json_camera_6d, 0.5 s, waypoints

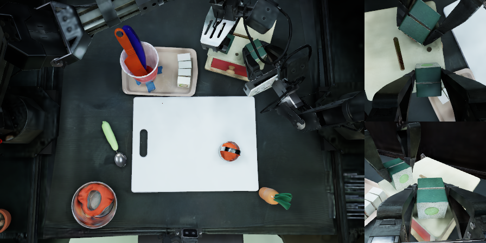R 179 -184 608, -46 -85 27, 89 -46 6, 37. L 111 -200 607, 32 30 90, -42 89 -15, 36. Camera 713, 0 -14 -99
{"right": {"position": [0.179, -0.184, 0.608], "rotation": [-0.071, -0.267, -0.961, 0.886, -0.459, 0.062], "gripper": 0.037}, "left": {"position": [0.111, -0.200, 0.607], "rotation": [0.849, 0.333, -0.410, -0.423, 0.894, -0.150], "gripper": 0.036}}

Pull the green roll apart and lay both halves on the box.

{"right": {"position": [0.180, -0.186, 0.611], "rotation": [-0.076, -0.275, -0.958, 0.890, -0.452, 0.059], "gripper": 0.056}, "left": {"position": [0.110, -0.201, 0.608], "rotation": [0.848, 0.338, -0.408, -0.427, 0.892, -0.147], "gripper": 0.056}}
